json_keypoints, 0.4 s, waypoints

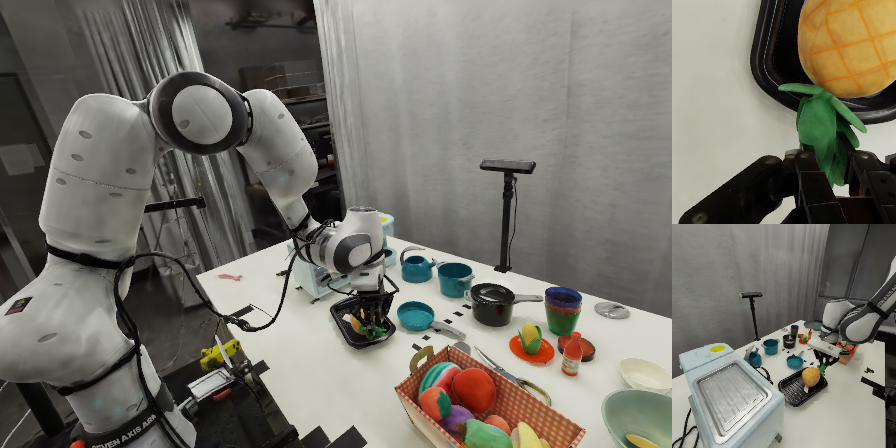R 533 -11 84, -3 1 -100, 100 -6 -3, 21. Camera 121 -551 636, 51 80 -33, 80 -58 -16
{"arm": {"points": [536.2, -12.1, 204.3, 512.6, -9.4, 84.9, 553.6, -11.7, 83.8]}}

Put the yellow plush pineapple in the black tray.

{"arm": {"points": [536.4, -10.2, 192.6, 496.0, -7.3, 72.5, 577.2, -11.9, 72.6]}}
